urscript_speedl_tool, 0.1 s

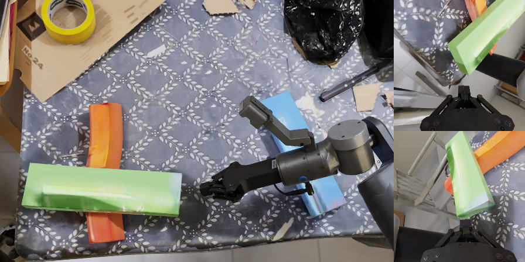R 76 778 160, -88 44 -18, 18 66 73, 0. L -284 768 173, 61 74 -29, 64 -67 -38, 0. Camera 883, 8 94 33, 100 -8 0

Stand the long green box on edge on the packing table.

speedl(in_tool([-0.052, 0.077, 0.065, 0.00, 0.02, -0.02]), a=5) # right
rq_move(255) # right
speedl(in_tool([0.001, -0.064, 0.084, 0.00, 0.00, 0.00]), a=5) # left
rq_move(255) # left
